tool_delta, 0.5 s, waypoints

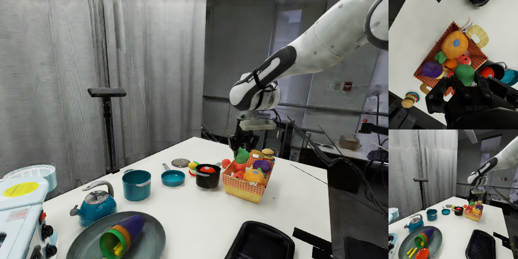R 222 329 766, 1 100 0, -97 1 -23, 50. Camera 488, 1 27 96, 100 -5 0

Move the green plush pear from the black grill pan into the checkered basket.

R500501544500500500460
